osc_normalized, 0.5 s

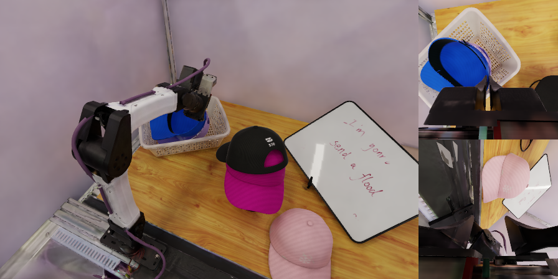R 14 -193 106, 71 13 -70, 68 13 72, 80. L 454 286 169, 71 -3 -70, -7 -100 -3, 2. Camera -121 -4 732, 62 28 -73, 41 -91 -1

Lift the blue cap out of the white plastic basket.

[0.000, 0.000, 0.000, 0.000, 0.000, 0.000, -0.87, -0.026, -0.019, 0.318, -0.002, 0.005, 0.000, 1.00]
